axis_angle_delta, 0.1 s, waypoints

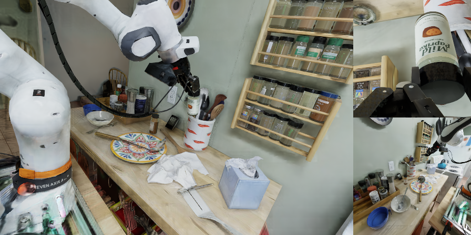R 468 -69 340, 67 -5 -74, 12 99 4, 46. Camera -86 -517 503, 69 62 -37, 71 -68 18

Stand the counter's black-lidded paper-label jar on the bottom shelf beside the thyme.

position: 1.8 -4.6 0.9; rotation: 0.17 -0.76 0.63 1.9; gripper: 2.0
